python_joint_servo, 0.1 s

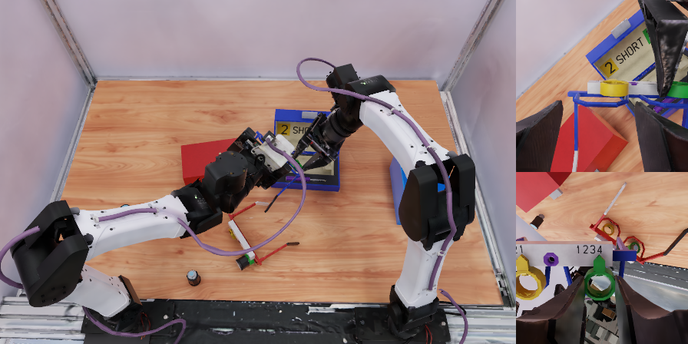R joints 19 108 98 -68 -31 53, 318 -78 182, 0 53 -84, -50 -73 -46, 29. L joints -54 83 48 24 -24 24, 325 2 224, 86 -49 -16, -50 -74 -45, 68. Camera -184 -10 942, 53 3 -85, 3 -100 -2
right.servo_j([0.334, 1.890, 1.708, -1.189, -0.544, 0.928])
right.gripper.move(0.029)
left.servo_j([-0.951, 1.442, 0.838, 0.425, -0.419, 0.415])
left.gripper.move(0.068)

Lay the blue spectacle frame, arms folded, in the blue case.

right.gripper.move(0.018)
left.servo_j([-0.979, 1.287, 0.720, 0.356, -0.411, 0.358])
left.gripper.move(0.057)
